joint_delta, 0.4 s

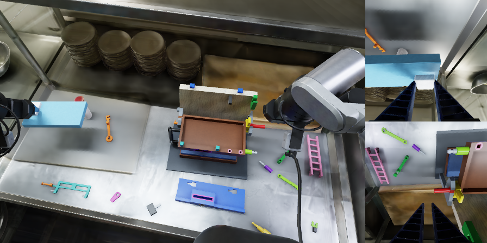R joints -121 -55 93 -74 72 -77 -48, 515 -142 219, 21 1 -98, -6 100 -1, 16. L joints -29 99 -19 -64 -73 -64 101, 437 606 179, 45 4 -89, -15 99 -3, 34. Camera 95 54 851, 50 10 -86, 19 -98 0

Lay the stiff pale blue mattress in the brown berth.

R500500500500500500500499 L316492360356450486326466
